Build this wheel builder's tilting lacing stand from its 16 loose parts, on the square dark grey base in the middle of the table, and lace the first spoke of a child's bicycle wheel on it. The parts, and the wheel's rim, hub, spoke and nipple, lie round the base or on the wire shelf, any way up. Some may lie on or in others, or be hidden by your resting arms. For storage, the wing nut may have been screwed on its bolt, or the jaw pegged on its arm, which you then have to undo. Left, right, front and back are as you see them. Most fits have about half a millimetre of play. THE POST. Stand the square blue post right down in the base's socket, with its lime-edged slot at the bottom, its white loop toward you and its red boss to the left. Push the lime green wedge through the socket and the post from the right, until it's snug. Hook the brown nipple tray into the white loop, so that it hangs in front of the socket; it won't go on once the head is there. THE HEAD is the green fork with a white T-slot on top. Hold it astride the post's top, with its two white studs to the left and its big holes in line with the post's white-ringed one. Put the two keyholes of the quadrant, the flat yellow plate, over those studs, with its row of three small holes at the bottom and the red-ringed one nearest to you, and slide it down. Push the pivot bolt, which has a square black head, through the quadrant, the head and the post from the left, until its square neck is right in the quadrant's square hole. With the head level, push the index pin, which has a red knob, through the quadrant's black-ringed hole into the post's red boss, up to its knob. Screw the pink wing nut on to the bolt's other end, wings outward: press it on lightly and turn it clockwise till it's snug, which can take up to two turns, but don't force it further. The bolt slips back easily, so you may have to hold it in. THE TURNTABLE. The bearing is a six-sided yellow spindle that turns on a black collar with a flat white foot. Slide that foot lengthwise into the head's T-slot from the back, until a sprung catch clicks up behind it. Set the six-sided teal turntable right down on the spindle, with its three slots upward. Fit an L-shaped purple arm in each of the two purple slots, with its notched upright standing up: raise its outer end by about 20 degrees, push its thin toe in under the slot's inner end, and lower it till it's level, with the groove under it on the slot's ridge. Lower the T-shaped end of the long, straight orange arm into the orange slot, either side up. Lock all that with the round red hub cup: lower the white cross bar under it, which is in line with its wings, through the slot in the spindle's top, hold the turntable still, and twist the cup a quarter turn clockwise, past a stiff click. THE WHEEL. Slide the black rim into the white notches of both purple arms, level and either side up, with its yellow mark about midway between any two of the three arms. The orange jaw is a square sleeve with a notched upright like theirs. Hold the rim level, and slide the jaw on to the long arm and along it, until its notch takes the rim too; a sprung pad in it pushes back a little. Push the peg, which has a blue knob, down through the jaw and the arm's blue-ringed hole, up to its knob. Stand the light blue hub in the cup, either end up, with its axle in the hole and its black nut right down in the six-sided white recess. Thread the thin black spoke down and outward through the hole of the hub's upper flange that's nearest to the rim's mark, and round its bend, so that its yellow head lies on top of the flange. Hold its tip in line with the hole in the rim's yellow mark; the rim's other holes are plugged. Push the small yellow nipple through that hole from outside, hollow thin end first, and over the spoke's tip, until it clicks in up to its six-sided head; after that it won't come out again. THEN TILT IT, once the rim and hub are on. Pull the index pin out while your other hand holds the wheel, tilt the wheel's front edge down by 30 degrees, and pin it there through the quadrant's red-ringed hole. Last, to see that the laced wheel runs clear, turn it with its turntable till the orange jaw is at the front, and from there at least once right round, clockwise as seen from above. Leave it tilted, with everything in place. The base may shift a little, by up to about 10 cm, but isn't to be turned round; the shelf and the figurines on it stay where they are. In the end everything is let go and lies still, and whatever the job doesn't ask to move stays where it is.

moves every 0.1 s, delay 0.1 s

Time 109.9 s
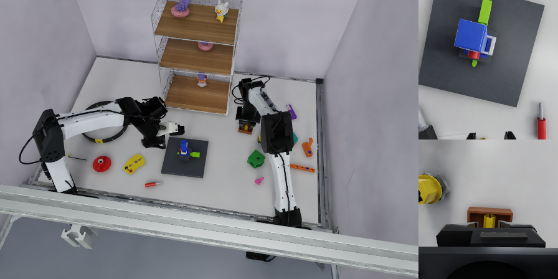C557 R541797458500600501401500517028 L458766416533594503511499401020

hold
R501501497498500500472
R501501495497500500472
R501486493497500500486
